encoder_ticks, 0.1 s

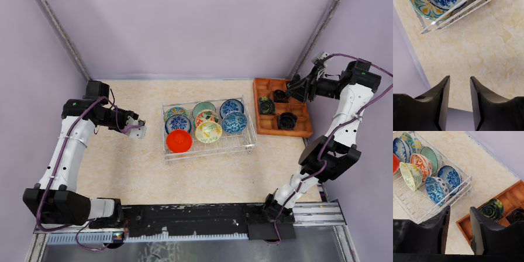R joints -32 104 117 -83 -70 -68, 383 -364 338, 59 74 -32, 78 -63 -2, 30. L joints -4 77 81 -70 29 107, 306 228 246, 31 -51 -80, -80 31 -51, 26. Camera -137 7 924, 51 -3 -86, -3 -100 2
1684,3228,3382,1101,1247,1273,30,2002,2922,2972,1252,2381,3262,26

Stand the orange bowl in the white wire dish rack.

1684,3228,3382,1101,1247,1273,30,2003,2920,2974,1246,2386,3262,25
